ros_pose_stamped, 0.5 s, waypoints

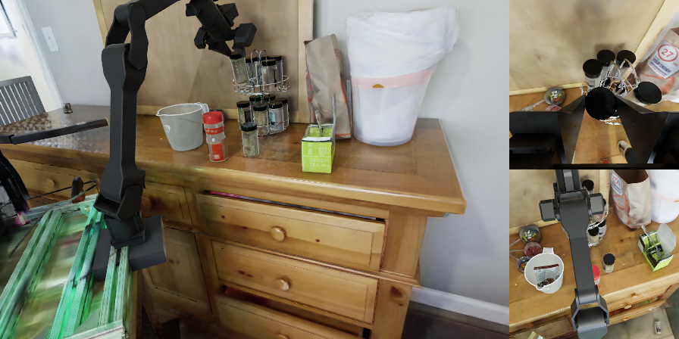R 378 314 256, 53 44 -72, 64 -77 0, 40. Camera 134 -593 347, 25 85 -46, 94 -32 -9
pose: {position: {x: 0.3779, y: 0.3143, z: 0.2565}, orientation: {x: -0.874, y: -0.313, z: -0.350, w: 0.126}}
gripper: {position: 0.0403}

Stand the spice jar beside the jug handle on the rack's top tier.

pose: {position: {x: 0.3811, y: 0.3174, z: 0.2445}, orientation: {x: -0.880, y: -0.314, z: -0.334, w: 0.122}}
gripper: {position: 0.0344}
